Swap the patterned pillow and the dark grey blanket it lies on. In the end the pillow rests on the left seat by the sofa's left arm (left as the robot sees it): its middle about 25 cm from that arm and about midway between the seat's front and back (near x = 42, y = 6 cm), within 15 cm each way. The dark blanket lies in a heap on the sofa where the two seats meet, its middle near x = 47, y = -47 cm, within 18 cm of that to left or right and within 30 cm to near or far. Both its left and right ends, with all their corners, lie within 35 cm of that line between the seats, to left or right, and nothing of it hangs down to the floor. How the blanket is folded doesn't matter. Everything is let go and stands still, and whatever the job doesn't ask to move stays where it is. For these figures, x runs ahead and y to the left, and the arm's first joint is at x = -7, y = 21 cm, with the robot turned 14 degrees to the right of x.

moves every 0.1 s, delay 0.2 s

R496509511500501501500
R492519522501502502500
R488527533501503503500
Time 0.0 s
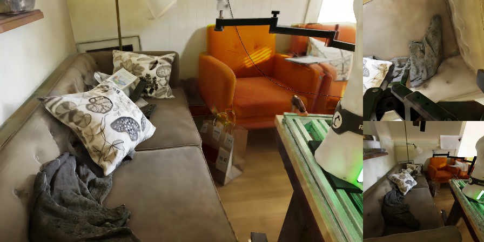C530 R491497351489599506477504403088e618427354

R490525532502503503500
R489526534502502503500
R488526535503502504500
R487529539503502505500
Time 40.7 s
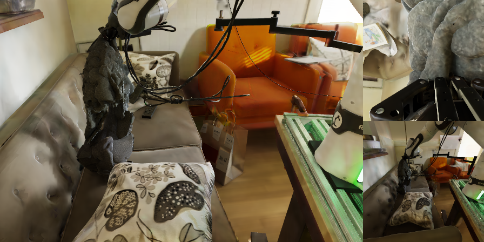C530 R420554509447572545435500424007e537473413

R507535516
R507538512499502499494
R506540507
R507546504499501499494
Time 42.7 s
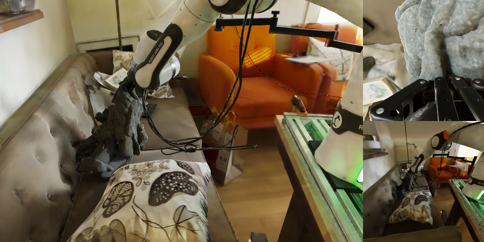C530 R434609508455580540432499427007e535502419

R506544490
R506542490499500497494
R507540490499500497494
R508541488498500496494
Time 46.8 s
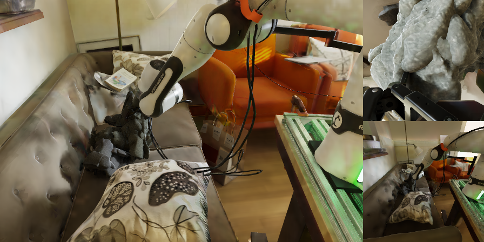C530 R440636501459583538432500427088e534520416

R518441483497500496500
R524429479496500495500
R529424476495501494500
R533425473495501494500
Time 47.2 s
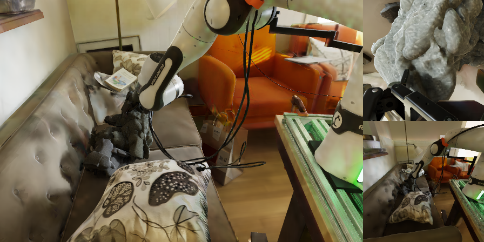C530 R441628500460584536432500426088e534509417

R536428471495501493500
R537430470494501493500
R531450477495501495500
R523469484497501497500
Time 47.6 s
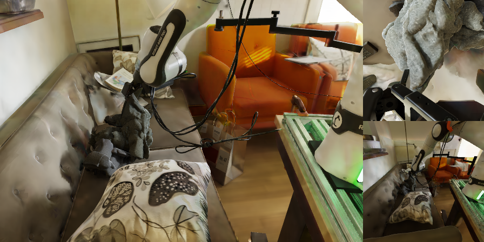C530 R446606495463587533433500426088e535484416

R516487491
R509498496
R504501500
R501499504
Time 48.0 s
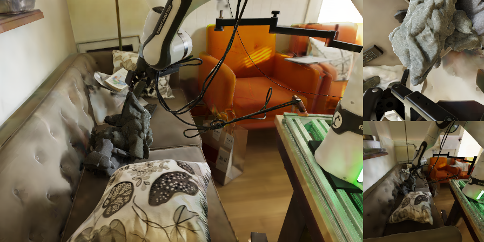C530 R451596490466589530433500426088e539470413

R499497506
R499497506
R498497505
R497498504
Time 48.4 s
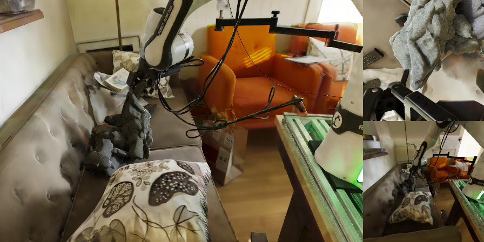C530 R453597489467590530433500426088e539469413

R497499502
R497500501
R498500501
R498500501
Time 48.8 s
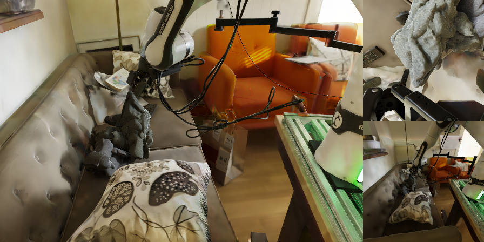C530 R453596489467589530433500426088e540469413

R498501501
R498501501
hold
hold
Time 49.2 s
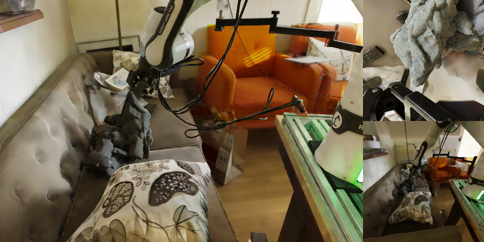C530 R452596489466589531432500426088e540469413

R499502500
R499502500
R499502500
R499502500
R499502500
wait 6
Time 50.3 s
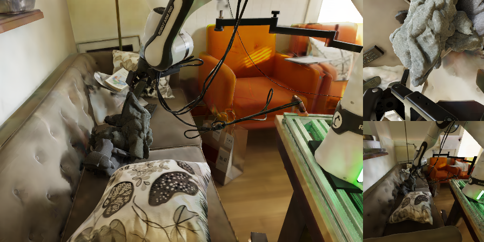C530 R452596490466589531432500426088e539470413

hold
hold
hold
hold
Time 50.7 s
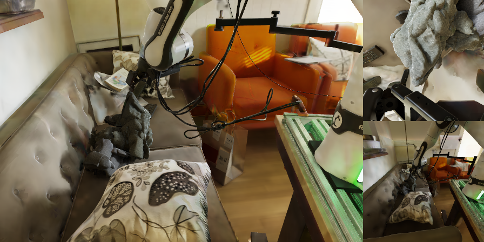C530 R452596490466589531432500426088e539470413

hold
hold
hold
hold
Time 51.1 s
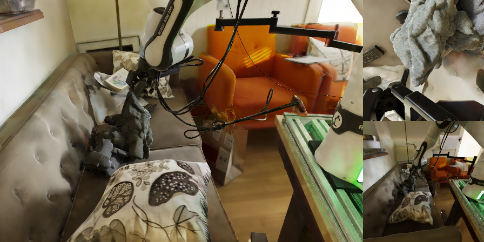C530 R452596490466589531432500426088e539470413

hold
hold
hold
hold
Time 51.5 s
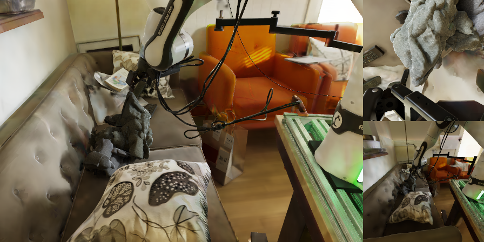C530 R452596490466589531432500426088e539470413

done
